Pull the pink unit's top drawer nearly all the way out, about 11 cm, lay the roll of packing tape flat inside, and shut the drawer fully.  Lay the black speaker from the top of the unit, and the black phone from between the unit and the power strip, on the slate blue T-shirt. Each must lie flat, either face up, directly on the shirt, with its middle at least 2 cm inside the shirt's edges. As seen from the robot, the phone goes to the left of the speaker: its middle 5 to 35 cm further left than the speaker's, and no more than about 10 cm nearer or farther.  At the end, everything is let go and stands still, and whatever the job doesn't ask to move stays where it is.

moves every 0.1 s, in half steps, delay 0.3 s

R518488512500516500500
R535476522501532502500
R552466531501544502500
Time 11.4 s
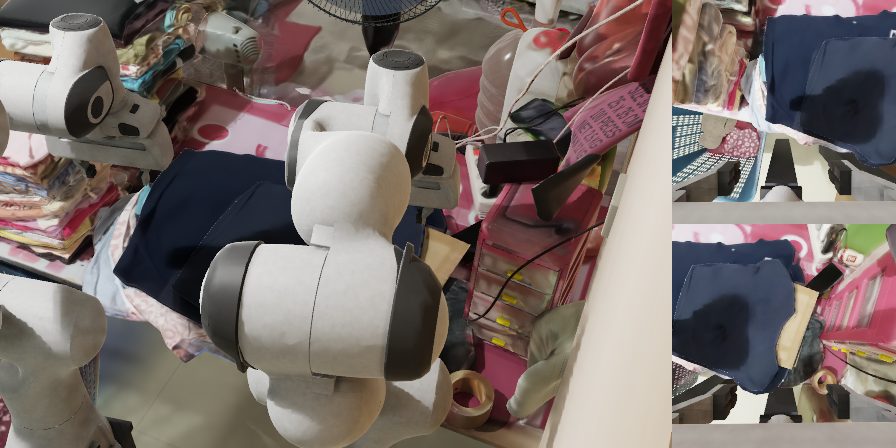C546 R520734482502600499598498481078e496650369 L408735505501600500598499481078e383650391

R564462536499550502500
R569466539495554504492
R569472541493554504492
R571478547491556507500
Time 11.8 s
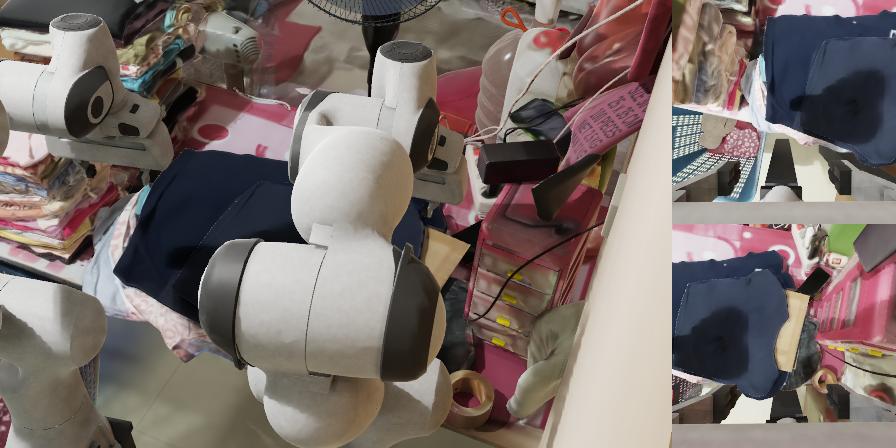C546 R524729485502600503594499465078e495649370 L408735505501600500598499481078e383650391

R573484548491556507500
R579490553491554507500
R584496558491552505500
R567500548491540505500
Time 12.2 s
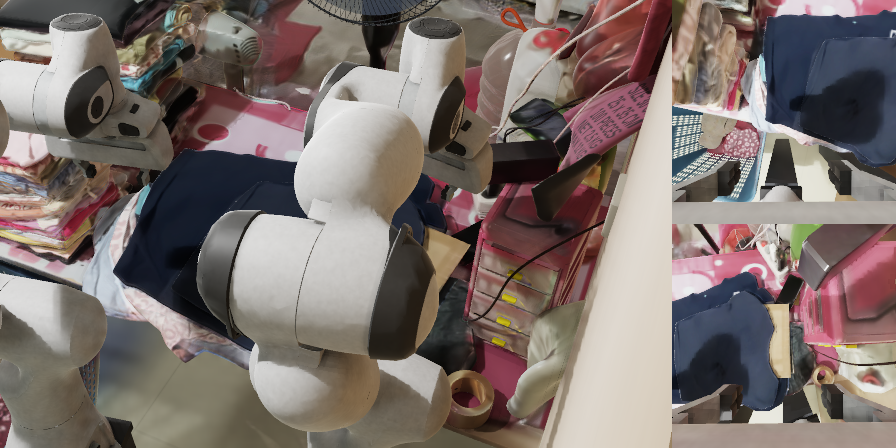C546 R534723490503600503581500441069e495647377 L408735505501600500598499481078e383650391

R570506549491538505500
R574508550491540505500
R565508542490536503500
R575508546492538502500
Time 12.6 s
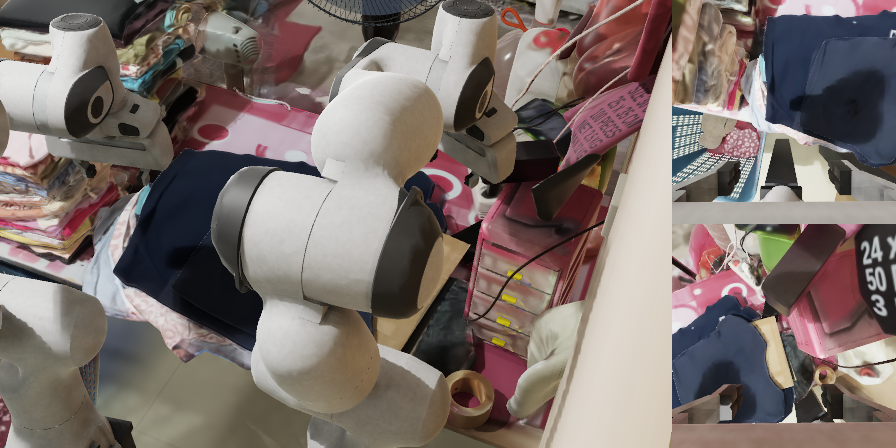C546 R545721497502600502566500425069e498644388 L408735505501600500598499481078e383650391

R580508549490540503500
R570508543492534502500
R574508544490536501500
R572510544490536501500
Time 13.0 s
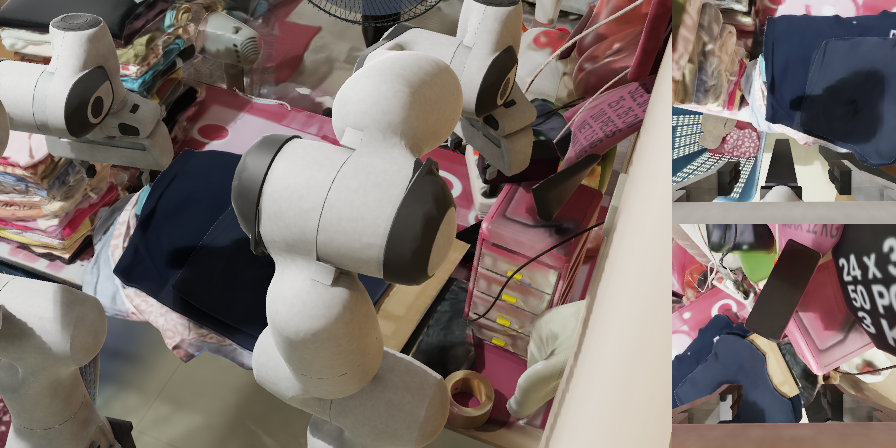C546 R554721503501600501551500414069e502643397 L408735505501600500598499481078e383650391

R569508541492534500500
R554508531492524500500
R549508526492520500500
R543508521492520500500
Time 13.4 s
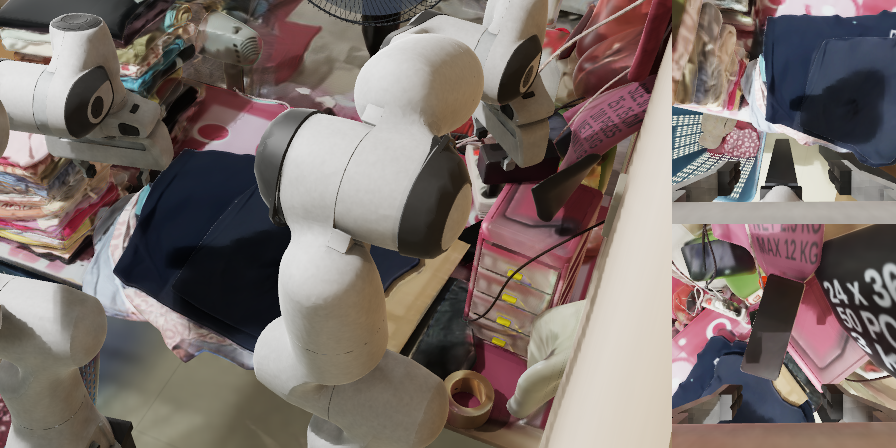C546 R563721509501600500536499407069e506643405 L408735505501600500598499481078e383650391

R540506518492518500500
R538506517492516500500
R533508516492514500500
R531508514494514500500
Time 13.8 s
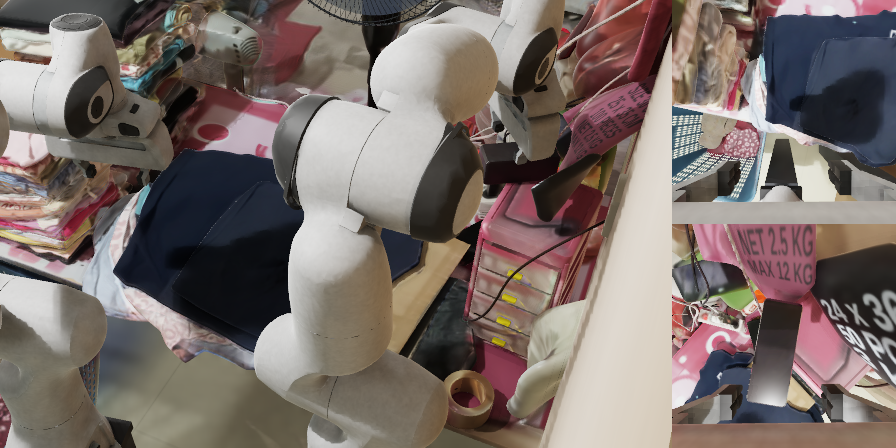C546 R568722512500600499527499404069e509644411 L408735505501600500598499481078e383650391

R530508512494514500500
R530508510494512500500
R527508509492512500500
R522508506492508500500
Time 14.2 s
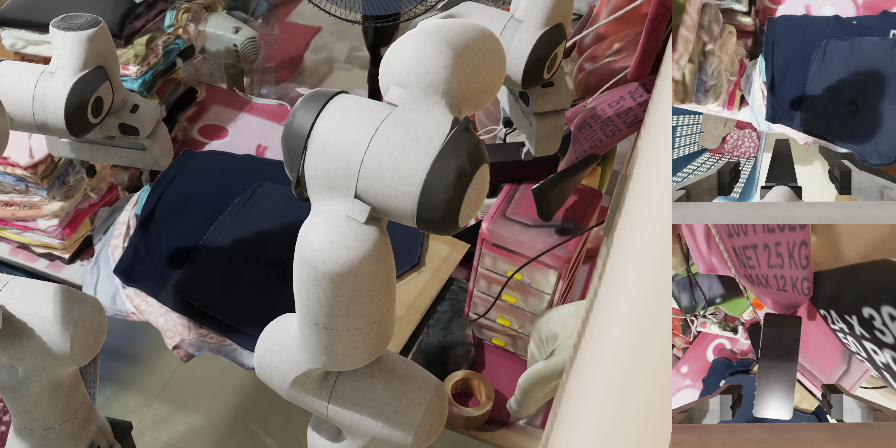C546 R572722514500600498521498402069e511644414 L408735505501600500598499481078e383650391

R518508505494506500500
R513508503494504500500
R513508501494504500500
R512508499494504500500
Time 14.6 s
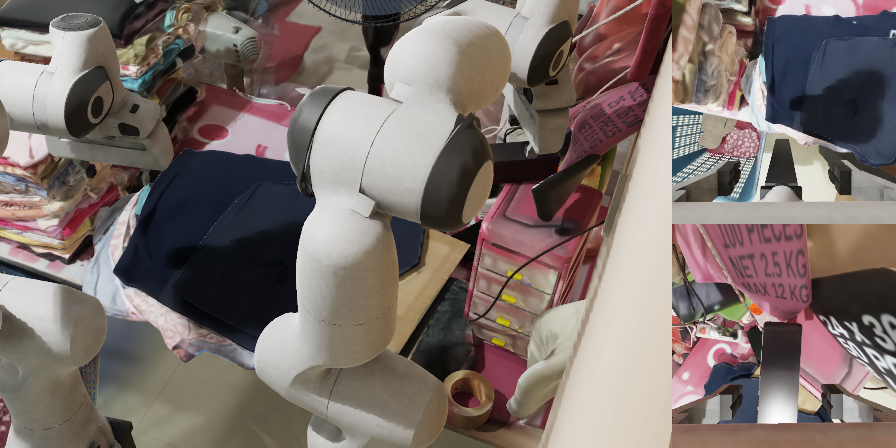C546 R573722516500600498518498402069e512645415 L408735505501600500598499481078e383650391

R512508499494504500500
R511506501494502500500
R509506502
R505502503
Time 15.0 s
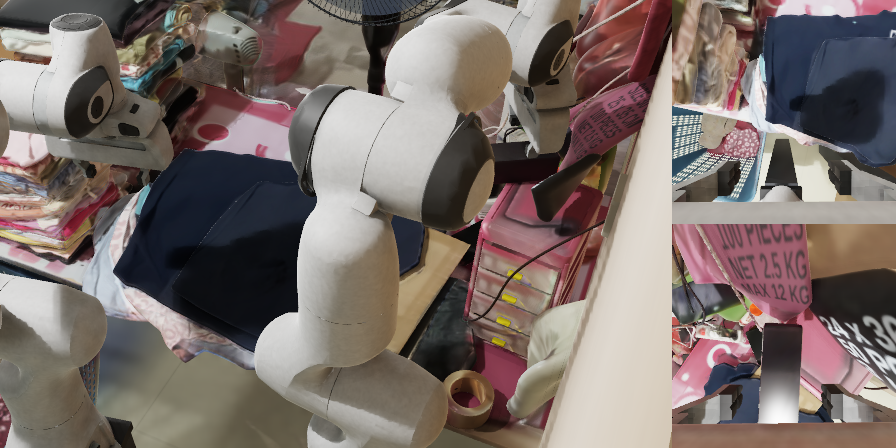C546 R574722515500600497517497401069e513645416 L408735505501600500598499481078e383650391

hold
hold
R496498499
R496498499
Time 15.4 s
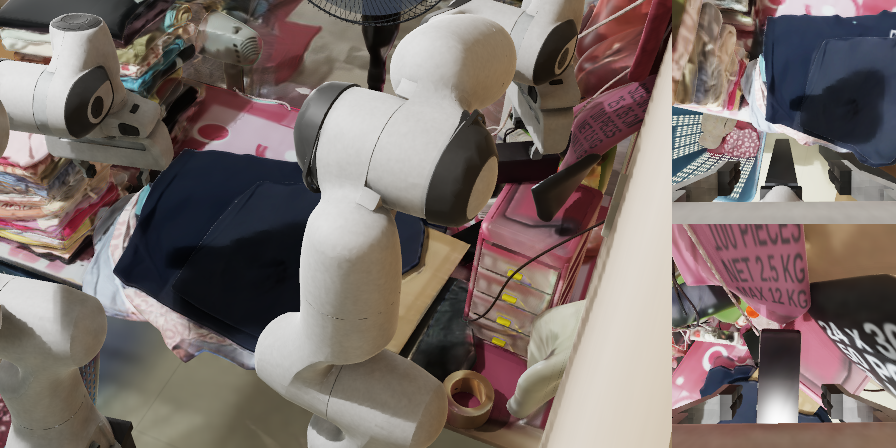C546 R576723516500600495516495401069e514645418 L408735505501600500598499481078e383650391

R497498497
R499498496
R499498496
R499498496
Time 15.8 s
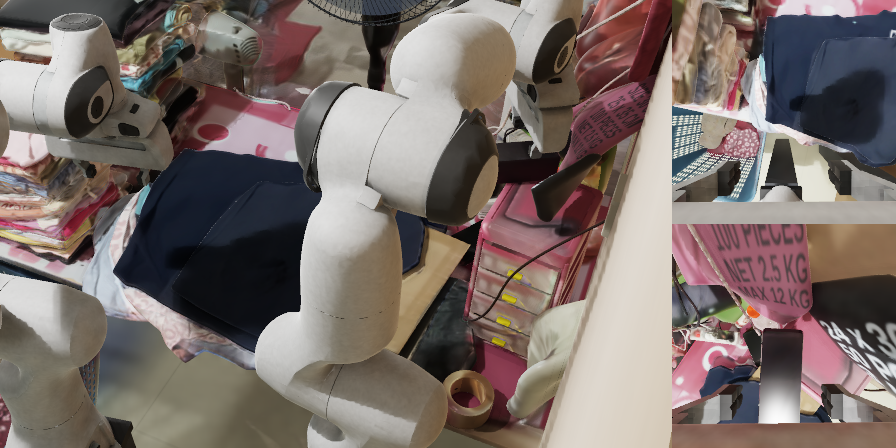C546 R575723516501600495516495402069e513645418 L408735505501600500598499481078e383650391

R497498497
R497498497
R497498497
R497498497
R497498497
R497498497
R497498497
R497498497
R496510499505502486500
R495520504510504475500
R491532507516504467500
R486540504517504464500
R485540498512504476500
R486536494509502487500
R490528494505500496500
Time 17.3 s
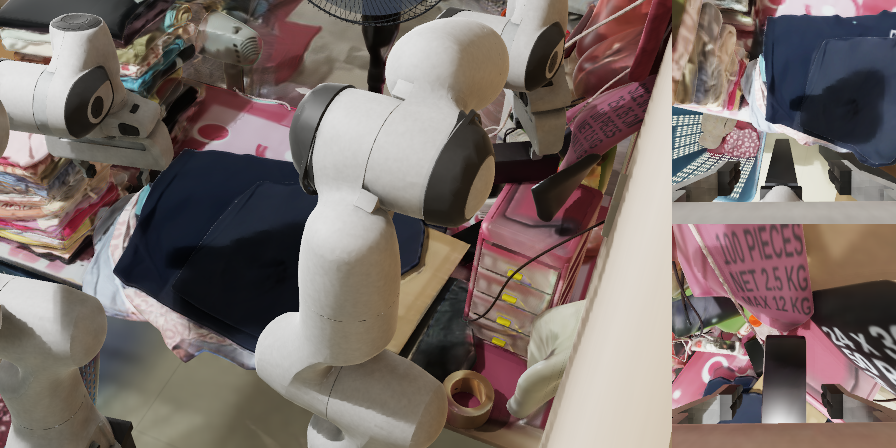C546 R576726518515599499514497401069e512645417 L408735505501600500598499481078e383650391

R496518499
R498516501
R501518502
R501522502
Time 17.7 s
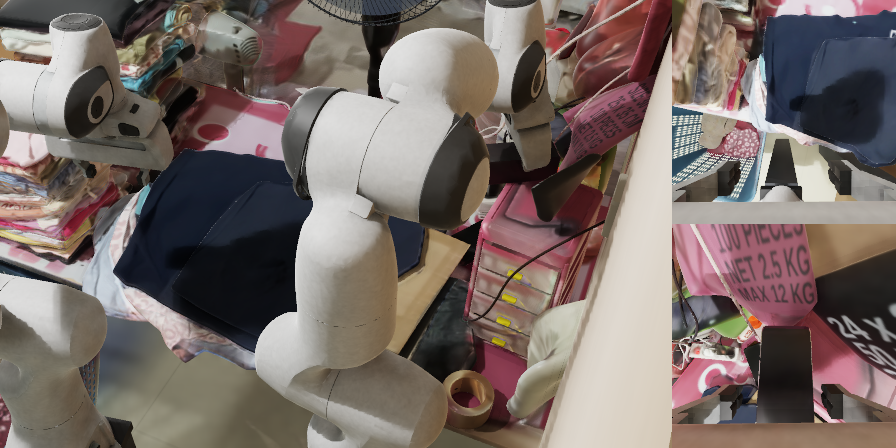C546 R574730517519598500513498401069e511645415 L408735505501600500598499481078e383650391

R501526502
R501522504
R504518505
R504514505
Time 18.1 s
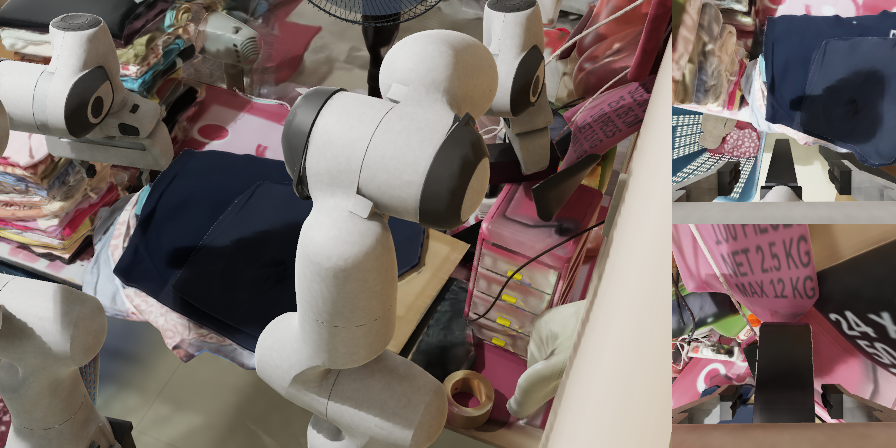C546 R574732516519598501514498401069e511645415 L408735505501600500598499481078e383650391

R504512507
R504510507
R504510507
R504510505
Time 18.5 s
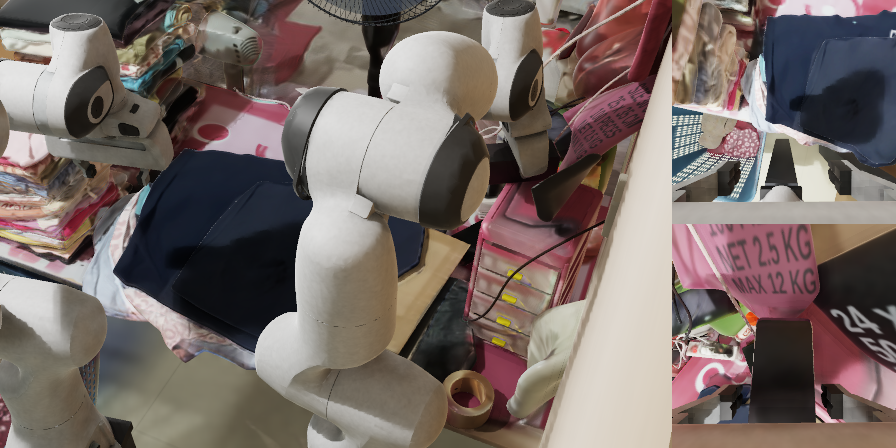C546 R574733516519598501514498401069e511645415 L408735505501600500598499481078e383650391

R504510505
R502508506
R502506506
R502504506
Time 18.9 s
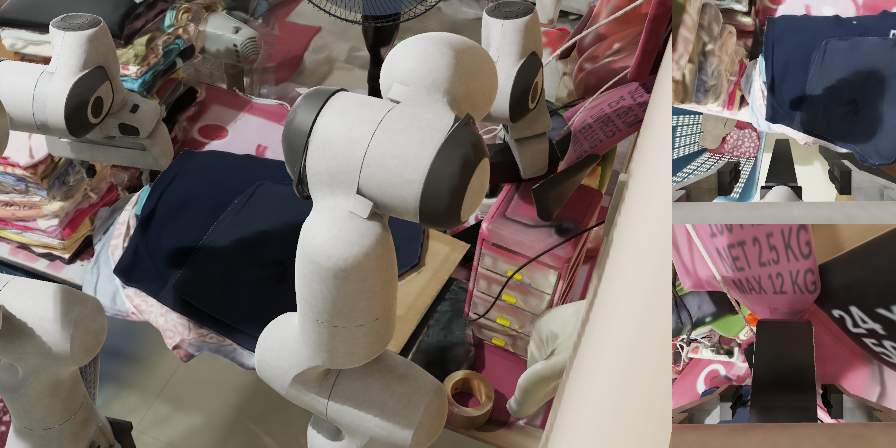C546 R574733516520598502513500401069e511645415 L408735505501600500598499481078e383650391

R501502504
hold
R503498503
R503496503
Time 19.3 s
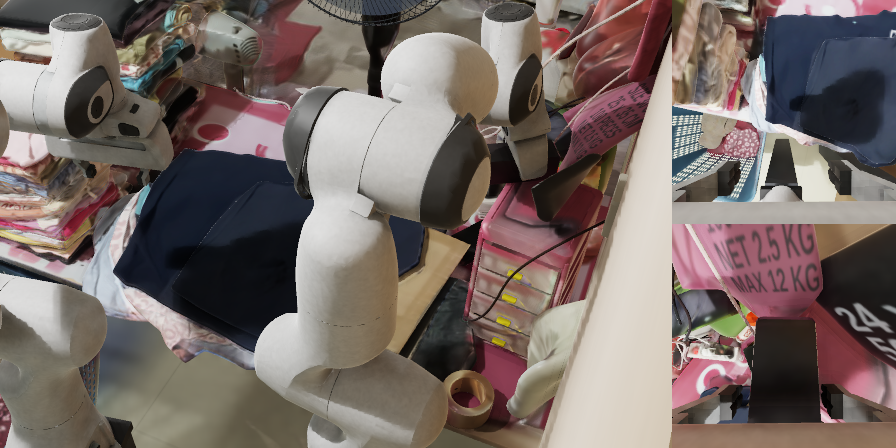C546 R574734517520598502513500401069e511645415 L408734505501600500598499481078e383650391

R503496503
R503496503
hold
hold
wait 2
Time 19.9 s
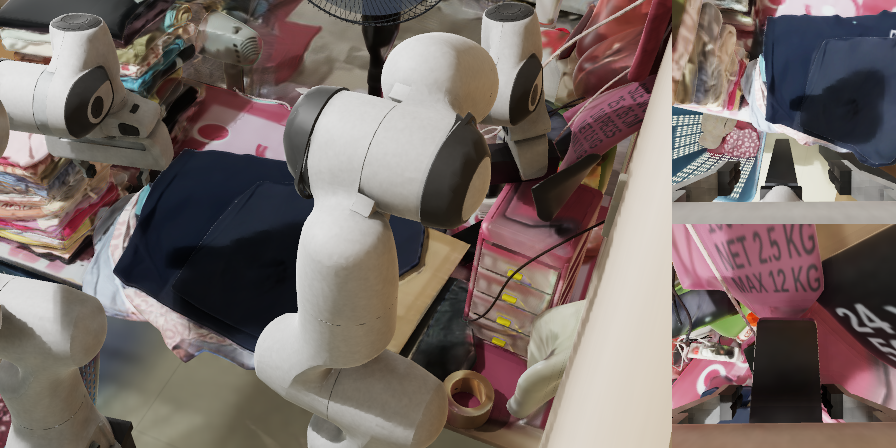C546 R574734517520598503513500401069e511645416 L408734505501600500598499481078e383650391

hold
R499500498500500500493
R499500498500500500493
R499500498500500500486
R498500499500500500486
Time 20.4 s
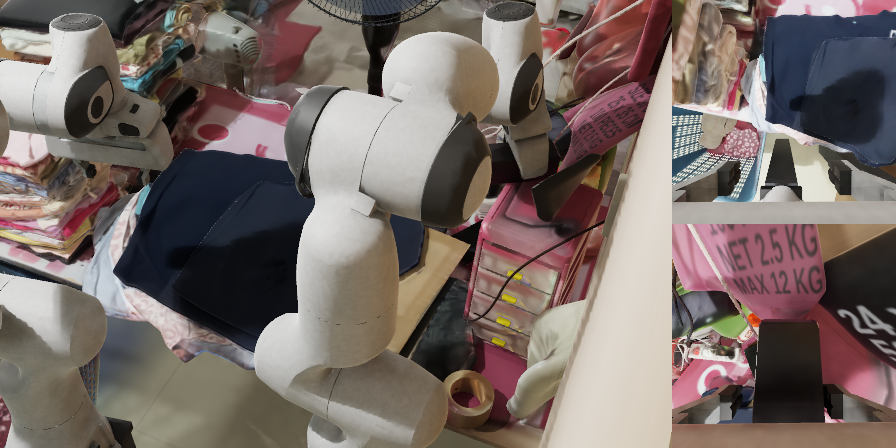C546 R574734517520598503513500401064e512645416 L408734505501600500598499481078e383650391

R498500499500500500486
R496500499500500500486
R496500499500500500493
R496500499500500500493
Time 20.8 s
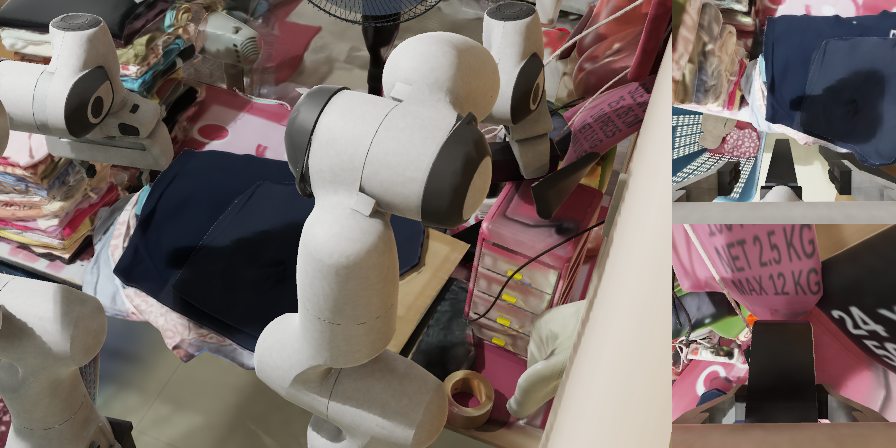C546 R575734517520598502513499401048e512645416 L408734505501600500598499481078e383650391

R486482504500500500493
R478464510
R453458523500496500490
R432452533502492499490
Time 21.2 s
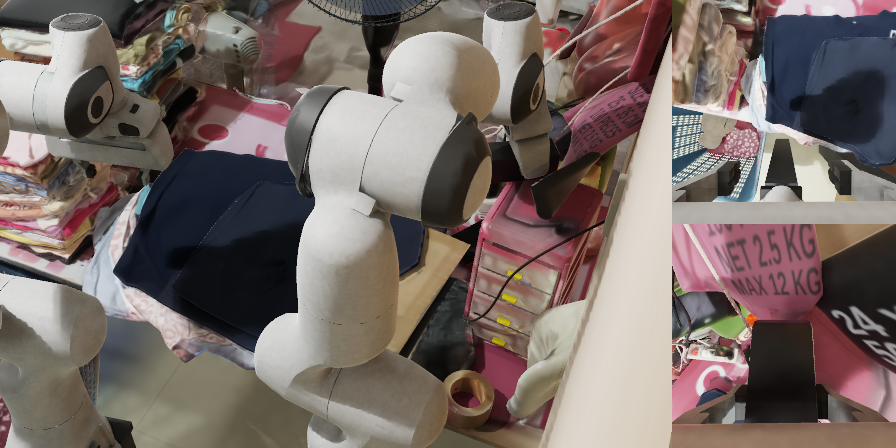C546 R575734517520598502513499401048e511645416 L408734505501600500598499481078e383650391

R428454532502492499490
R426462526502480499490
R429468522502466499490
R428474518502456499490
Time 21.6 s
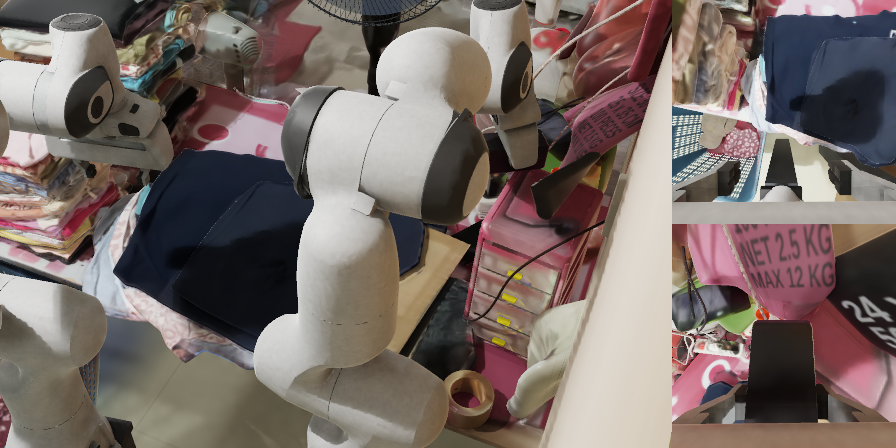C546 R567731522520598502517499401048e510645417 L408734505501600500598499481078e383650391

R428476516502448501490
R427480514504446501490
R427484512505444503490
R425492508505444505490
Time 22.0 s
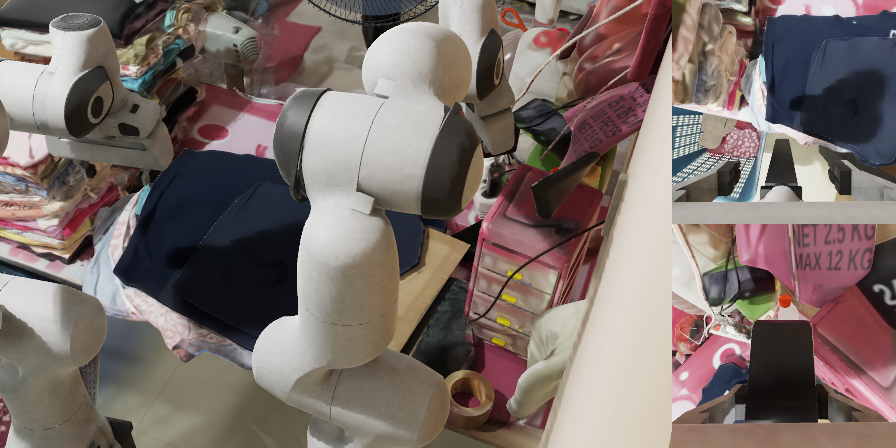C546 R557730528520598504534497406048e509645417 L408734505501600500598499481078e383650391

R424500504505444505490
R421512501505446505490
R417524500505448505490
R436518493505462505490
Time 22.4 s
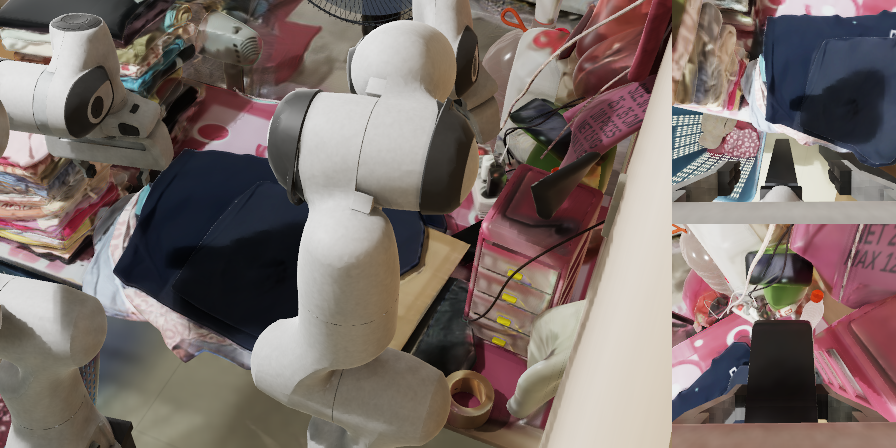C546 R546731532519598509559496419048e507645417 L408734505501600500598499481078e383650391

R440528492505462505490
R442536493505460505490
R450532493505466505490
R446542494504464505490
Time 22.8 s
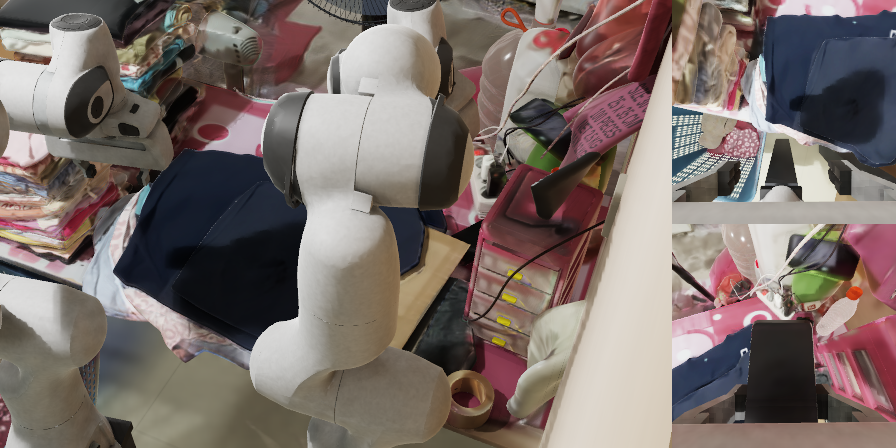C546 R536737534516598513575496434048e506645418 L408734505501600500598499481078e383650391

R442550499504460507490
R451544501504466507490
R447550504504464505490
R443554505504460505490
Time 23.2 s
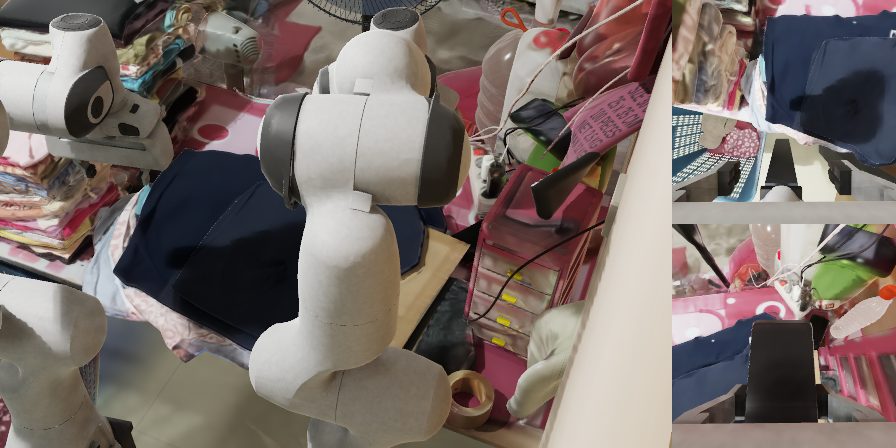C546 R528743533513598516586497450048e506645419 L408734505501600500598499481078e383650391

R452546505504466505490
R447550504504464505490
R445554505504460505490
R454544504505466505490
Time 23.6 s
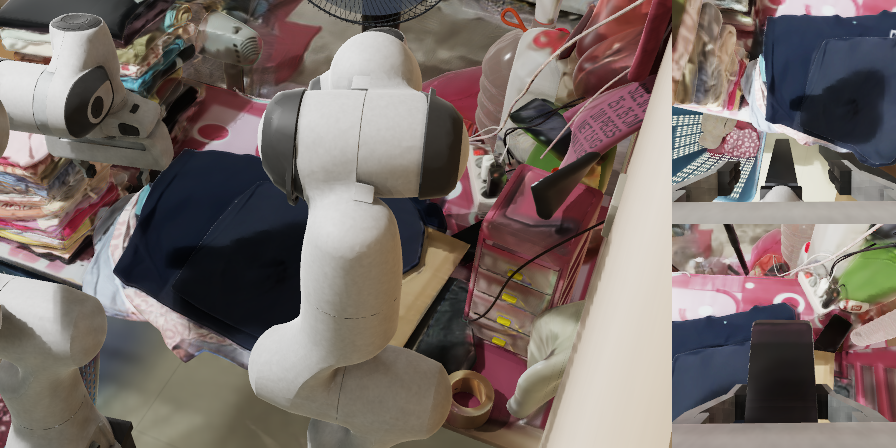C546 R519752534509598517594497467048e506646423 L408734505501600500598499481078e383650391

R449550504504464505490
R447554504504462505490
R457544503504466505490
R462556504504472505490
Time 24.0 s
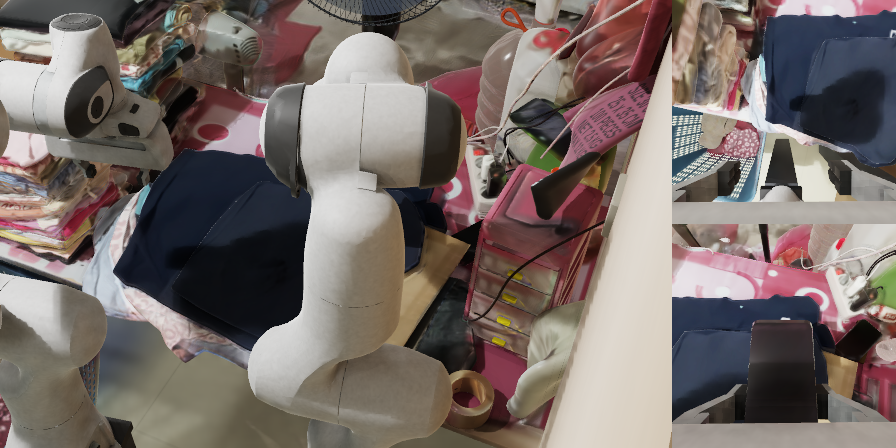C546 R511761534505598518599498484048e506648428 L408734505501600500598499481078e383650391

R470562504505478505490
R480550503505484503490
R490550503505490503490
R499546502504494501490
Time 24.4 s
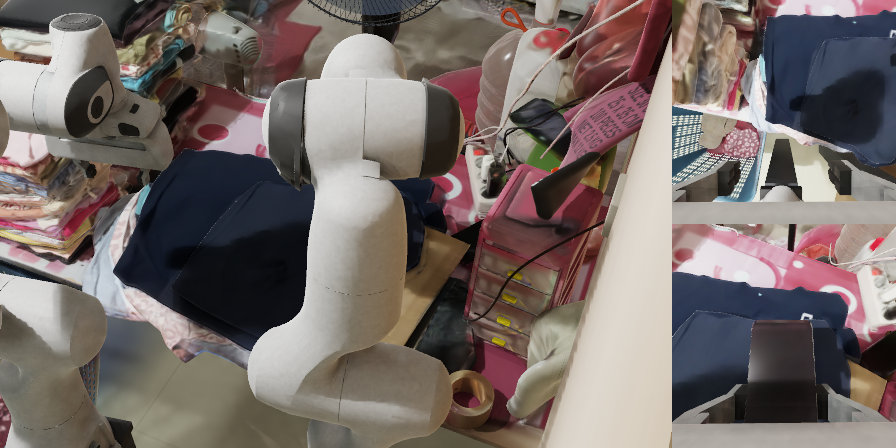C546 R505769535501598519600499500048e506650434 L408734505501600500598499481078e383650391

R505542503504496501490
R509532504
R509526504
R510520506
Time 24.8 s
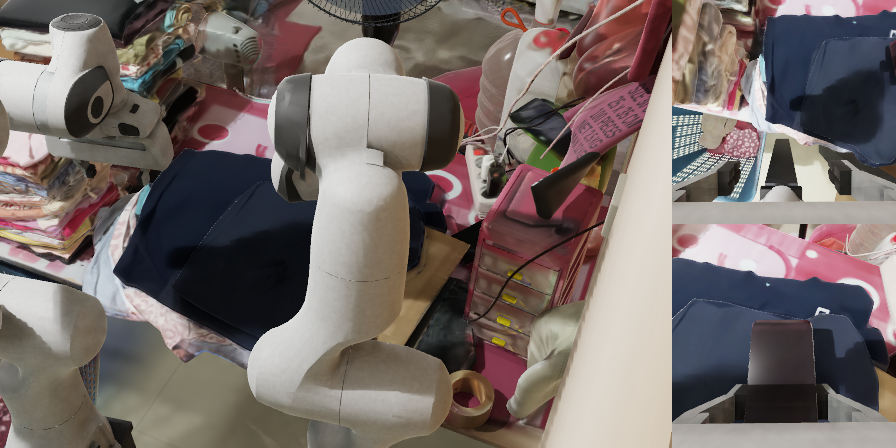C546 R502778535499598519600500503048e507653440 L408734505501600500598499481078e383650391

R510516506
R508514508
R508508508
R508508508
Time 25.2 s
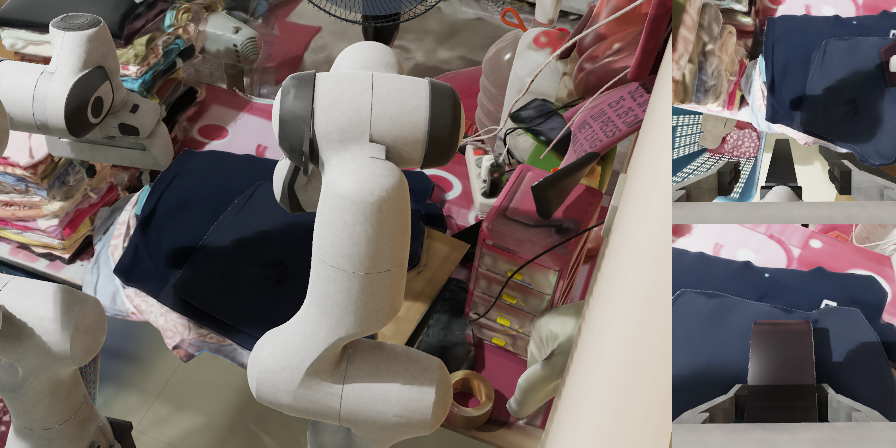C546 R502783534499598518600501504048e508655443 L408734505501600500598499481078e383650391

R509508510
R509508510
R509504510
R507500511
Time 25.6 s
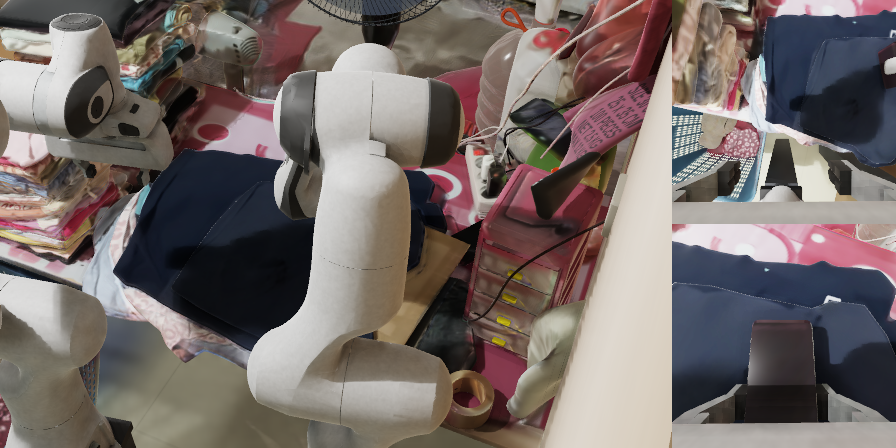C546 R502786534499598518600501504048e508656445 L408734505501600500598499481078e383650391

R507498511
R507496511
R507496511
R507496511
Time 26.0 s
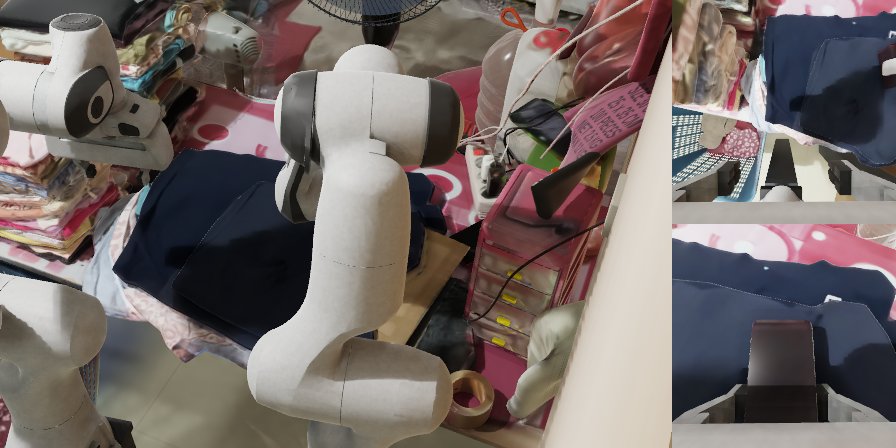C546 R502787534499598519600501505048e508657446 L408734505501600500598499481078e383650391

R507496509
R504496507
R503498503
hold
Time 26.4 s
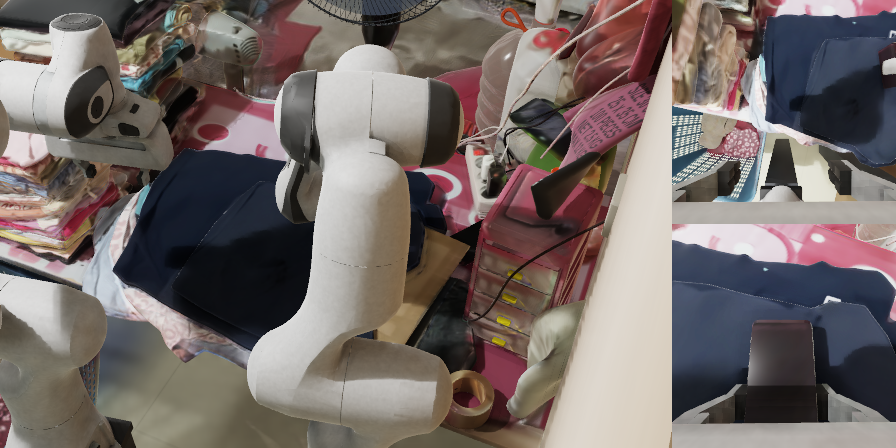C546 R503786535499598520600500504048e508657446 L408734505501600500598499481078e383650391

hold
hold
hold
R500500500500500500523
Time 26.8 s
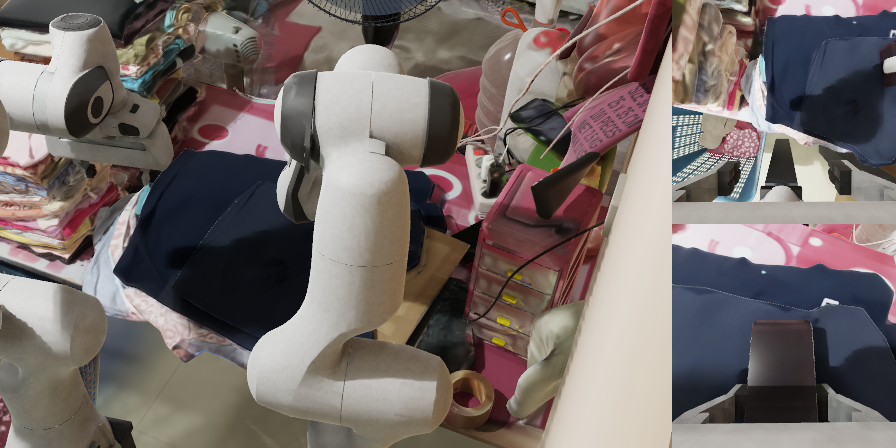C546 R503786535499598521600500504048e508657446 L408734505501600500598499481078e383650391

R500500500500500500523
R499500498500500500519
R499502496
R500502494
R500502494
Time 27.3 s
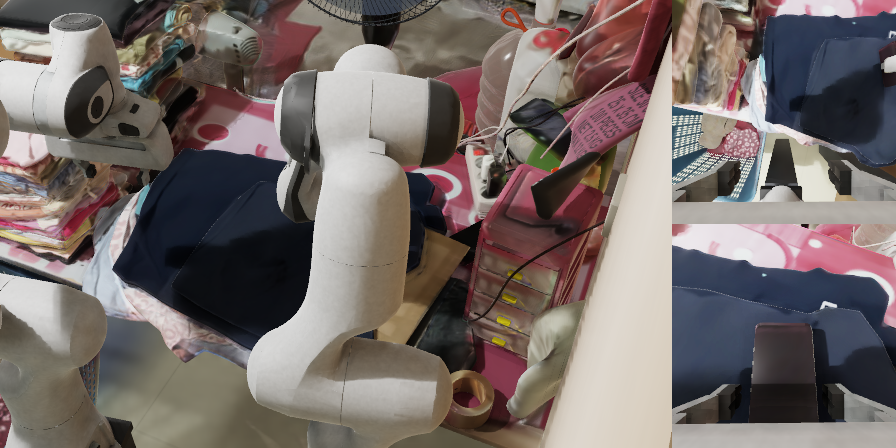C546 R503786536499598521600500504071e508657446 L408734505501600500598499481078e383650391

R501502496
R501464489
R500424484
R526406480496508499500
R551394476496518501500
R577418473494528502500
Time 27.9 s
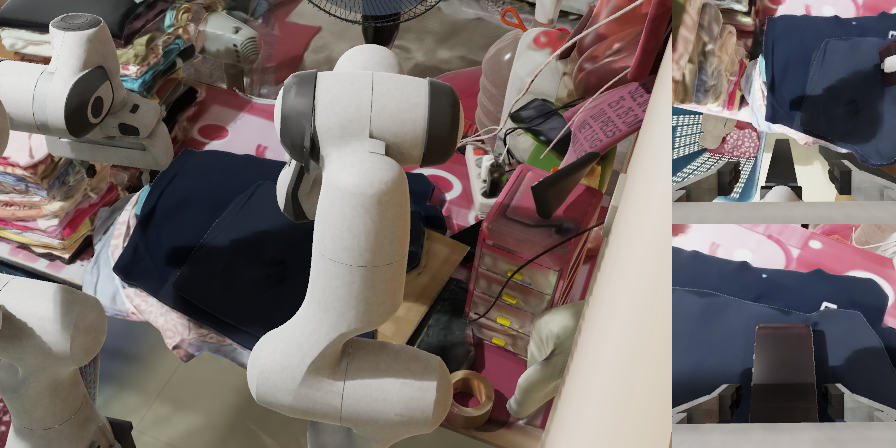C546 R503785536499598521600500504070e508656444 L408734505501600500598499481078e383650391

R592448471495534504500
R596478472493538504500
R596496474491538507500
R594502478491540507500
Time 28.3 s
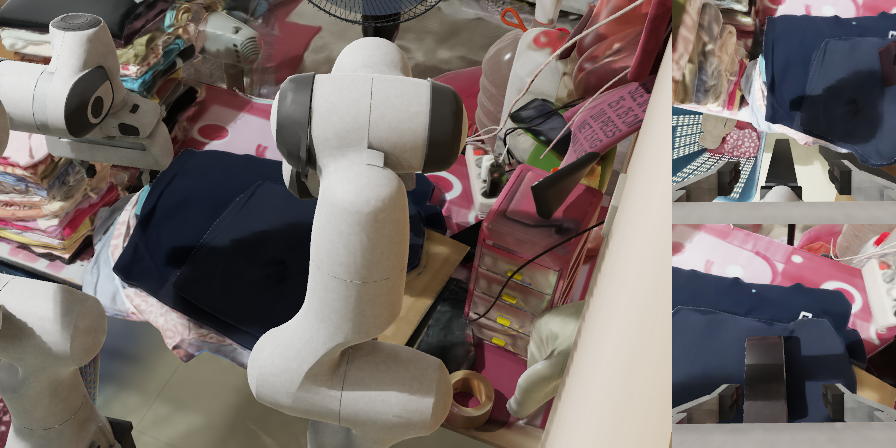C546 R512773536503598520600498494070e508652438 L408734505501600500598499481078e383650391

R589502486493538506500
R586508497495542504508
R586518505496546501508
R563520512496536501505
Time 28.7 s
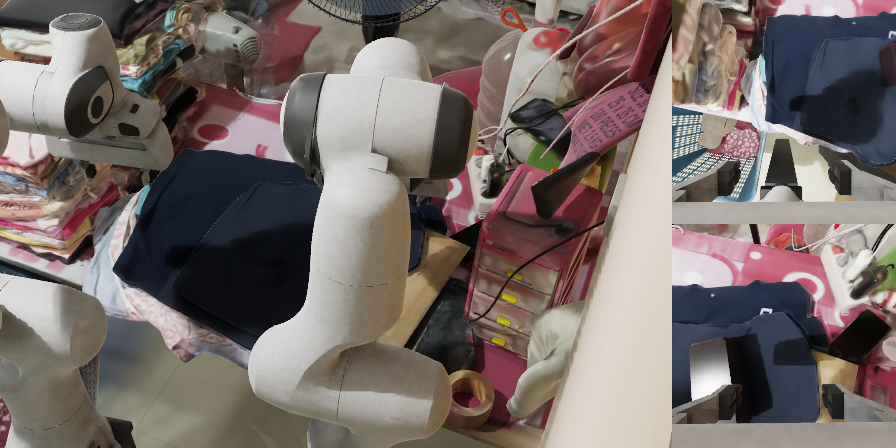C546 R528773532506599516597498475070e511651436 L408734505501600500598499481078e383650391

R559530517498536494500
R558536521499540488500
R559544525500546484500
R560550531501548481500
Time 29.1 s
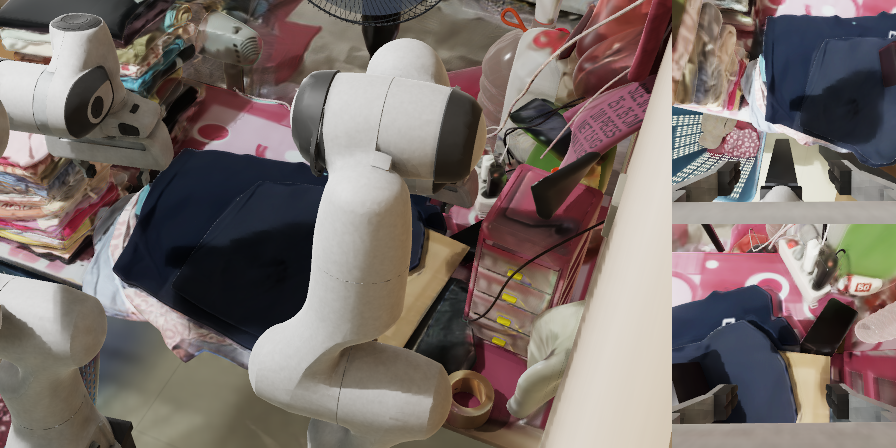C546 R541775532511598513588496453077e513653439 L408734505501600500598499481078e383650391

R561554535503548481500
R563556539503548481500
R565558540505548480500
R563554539503546481500
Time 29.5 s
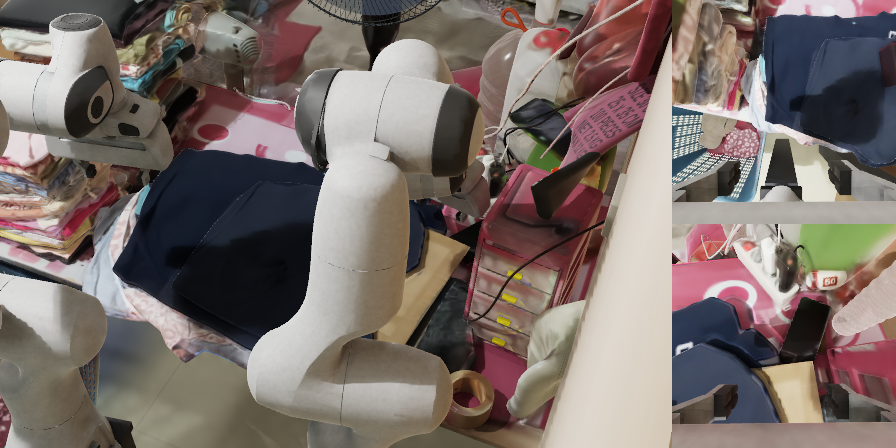C546 R549781533522597509574489434077e513657445 L408734505501600500598499481078e383650391

R548542532502534485500
R538540525501524489500
R531536516500520492500
R527532509500516492500
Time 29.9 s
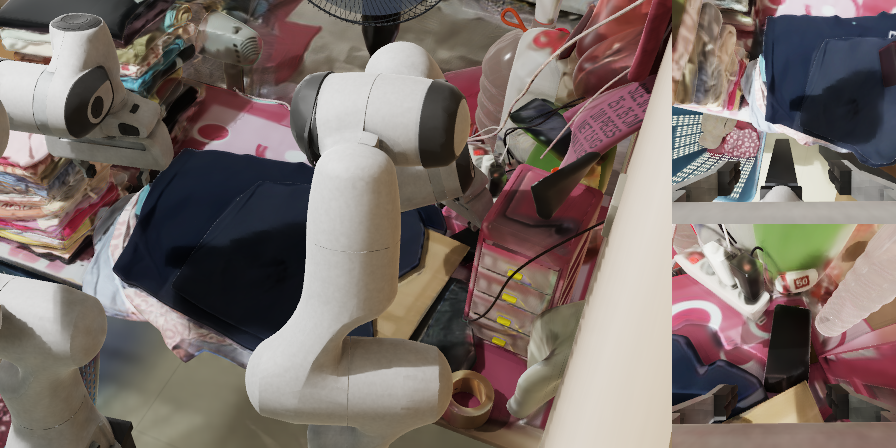C546 R558788537533594505555485418077e511663454 L408734505501600500598499481078e383650391

R521524509500512494500
R514522506501508496500
R510520506
R507520502
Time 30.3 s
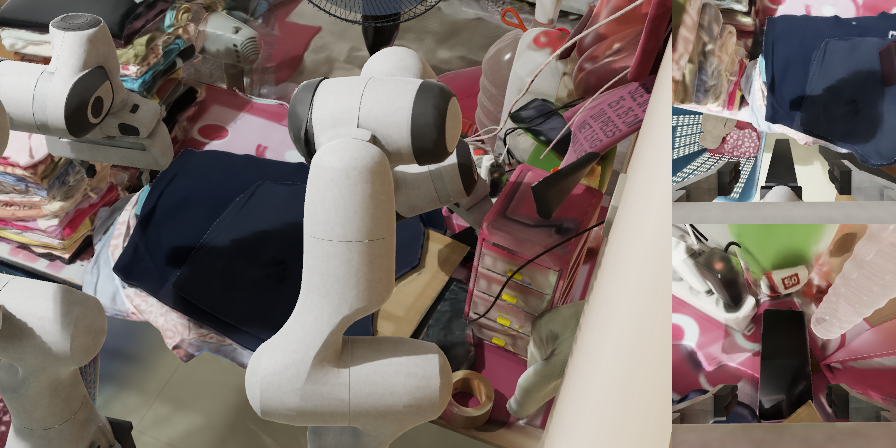C546 R562793538537593502547483414077e510668459 L408734505501600500598499481078e383650391

R507520502
R507520502
R506522500
R507518502
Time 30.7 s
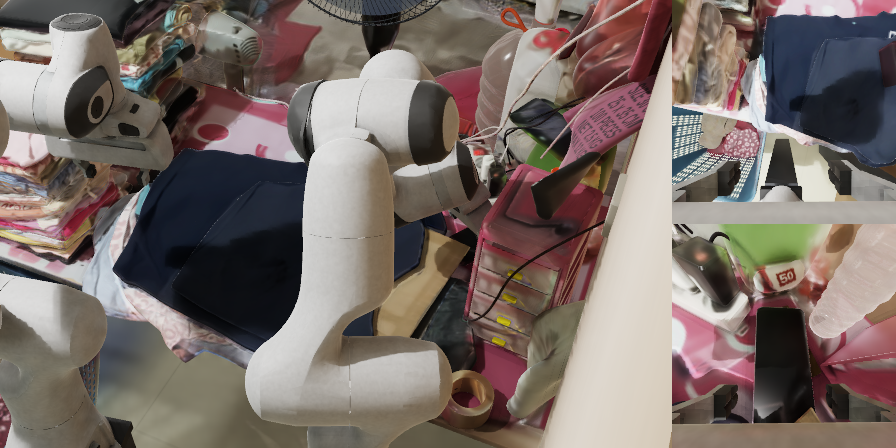C546 R563796537537593501545483413077e510670461 L408734505501600500598499481078e383650391

R505512503
R505508503
R505504505
R505504505
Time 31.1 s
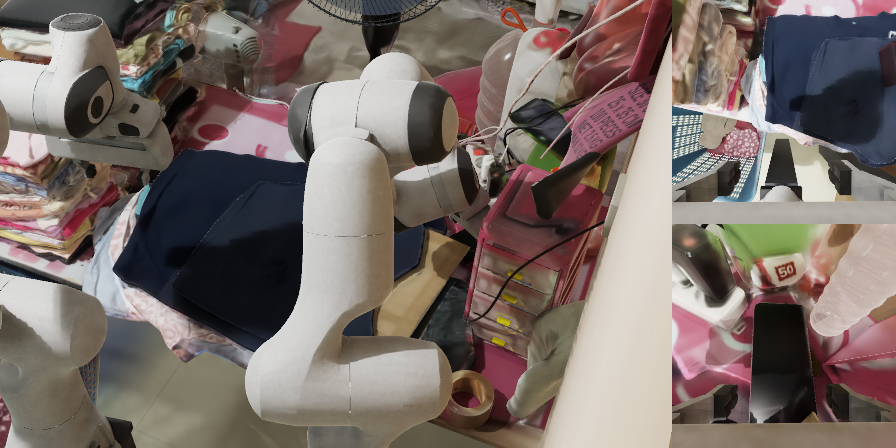C546 R563798537537593501546483413077e510671462 L408734505501600500598499481078e383650391

R505504505
R505504505
R505504503
R505502503
R504502501
hold
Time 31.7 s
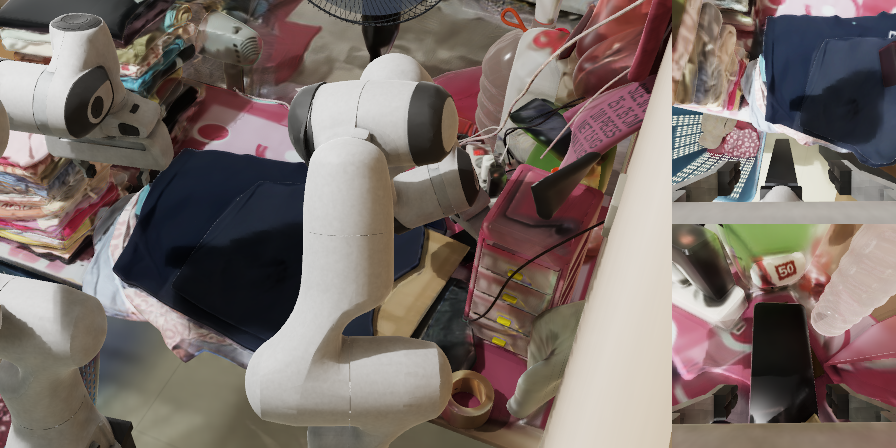C546 R563798537538593501545483413077e510672462 L408734505501600500598499481078e383650391

hold
hold
hold
R501508498
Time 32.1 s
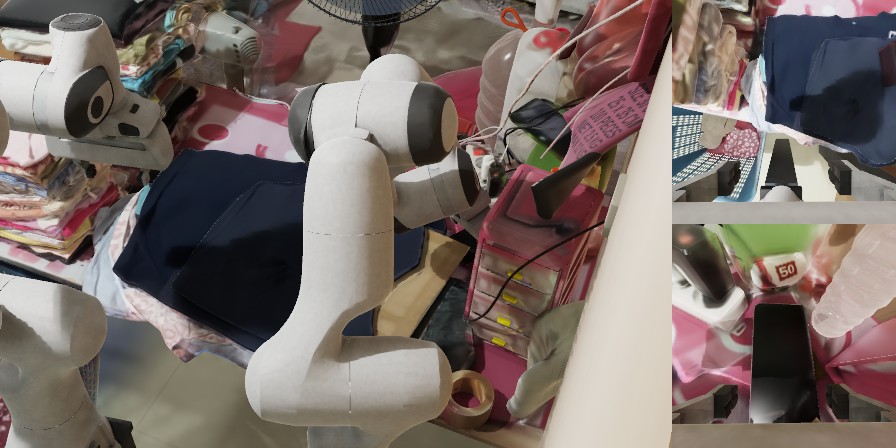C546 R564799537538593502545483413077e510672463 L408734505501600500598499481078e383650391

R503518495498498501500
R503522495
R503526495
R503524495
R501520498
R501514496
R501510496
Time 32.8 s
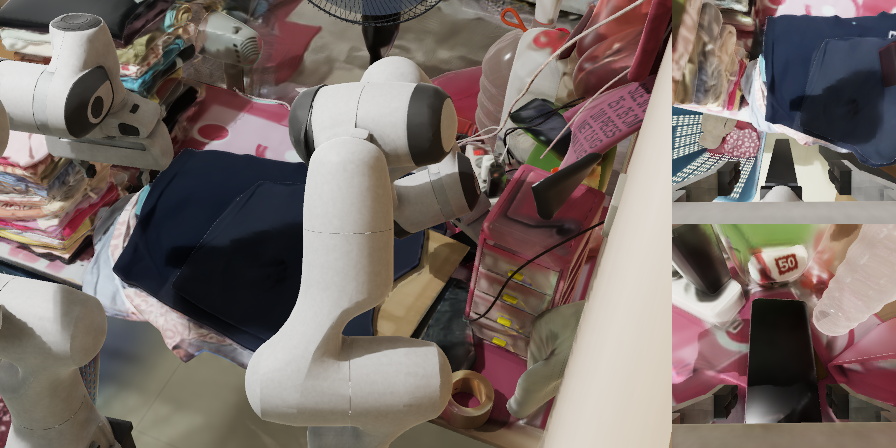C546 R564802537538592501546482413077e510674464 L408734505501600500598499481078e383650391

R502506493
R502504491
R503506489502500501500
R501508487505500503500
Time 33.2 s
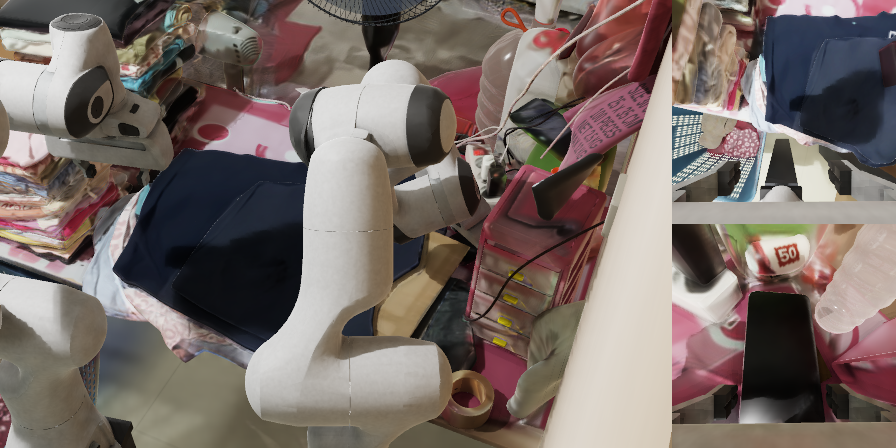C546 R564804536538592501546482413077e510675465 L408734505501600500598499481078e383650391

R500510485507500504500
R498512484508502506500
R495514483510502508500
R493516481511502509500
